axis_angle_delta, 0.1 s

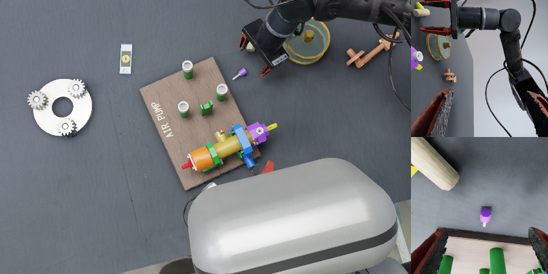R 476 -118 60, -9 30 -95, -94 -35 -2, 67. L 221 -52 210, 81 -58 -4, -7 -17 98, 61. Camera 166 75 1037, 17 -5 -98, -26 -96 0

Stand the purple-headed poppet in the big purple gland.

right position: -0.1 0.2 -0.4; gripper: 3.2
left position: 0.0 0.0 0.0; gripper: 6.2
